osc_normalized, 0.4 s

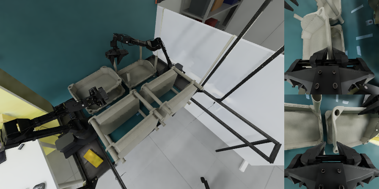R 239 -1 278, -9 30 -95, -3 95 30, 41. L 107 207 173, 45 -65 -61, -80 1 -60, 18. Camera -451 275 867, 43 -36 -83, -63 -77 0

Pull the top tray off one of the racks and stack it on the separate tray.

[-0.007, 0.067, -0.078, -0.001, 0.010, 0.004, -0.35, -0.002, -0.018, -0.056, 0.020, -0.041, -0.062, 1.00]
